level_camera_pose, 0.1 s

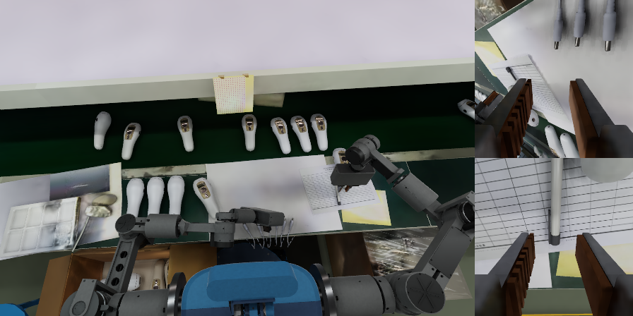R 413 1041 384, -1 98 -17, 100 1 1, 24. L 136 1016 266, 66 73 18, -74 58 33, 21. Camera 1124, -2 89 46, 100 2 0
R603760346499598483600501501024 L534754316566573518426558533021

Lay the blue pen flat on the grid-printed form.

R603759346499598483600501501022 L534754316566573518426558533020
